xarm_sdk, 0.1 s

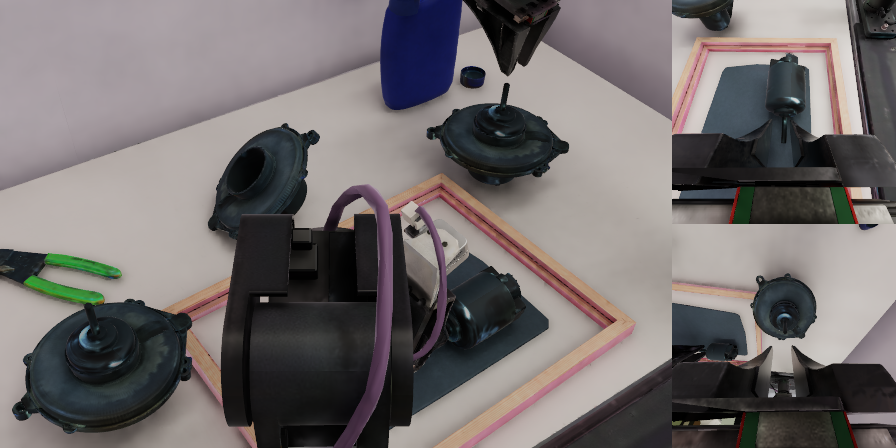R 418 -226 197, 23 4 -97, 18 -98 0, 31. L 214 38 51, 10 -92 -38, -99 -10 -3, 29. Camera -191 418 705, 62 -39 -68, -53 -85 0
right.set_servo_cartesian([417.8, -226.4, 196.6, -179.8, -13.5, 10.4])
right.set_gripper_position(302)
left.set_servo_cartesian([213.9, 37.6, 50.8, -175.7, -67.8, -88.2])
left.set_gripper_position(276)

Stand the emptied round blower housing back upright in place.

right.set_gripper_position(295)
left.set_servo_cartesian([220.7, 50.1, 89.5, -184.8, -65.0, -74.9])
left.set_gripper_position(329)
